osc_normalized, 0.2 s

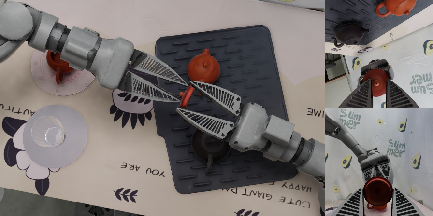R 308 -27 190, 25 96 12, 97 -25 0, 53. L 319 1 203, -17 -95 -27, 90 -26 36, 26. Base. Camera 91 -9 1035, 22 4 -98, 17 -98 0

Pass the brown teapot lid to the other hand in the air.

[-0.001, 0.002, 0.003, 0.000, 0.000, 0.000, 0.19, 0.009, 0.017, -0.022, 0.002, 0.002, 0.002, 0.53, 0.000, 0.000, 0.000]
